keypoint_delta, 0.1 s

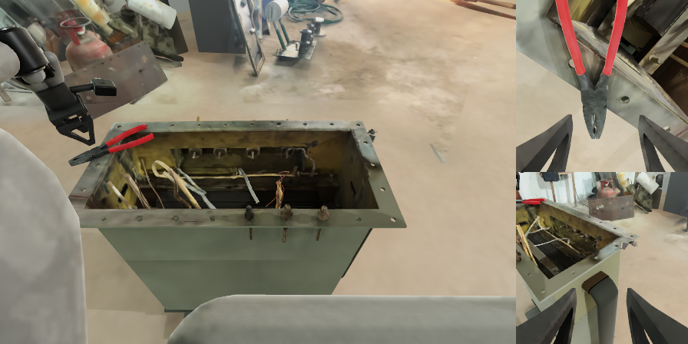R 479 304 302, -71 18 68, 69 1 72, 41. L -410 375 488, 5 99 9, 60 5 -80, 54. Base. Camera 1086, 0 72 70, 100 0 0

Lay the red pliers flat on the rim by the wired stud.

R509500500496499497503499504 L498502504498501494492500500 B500500500
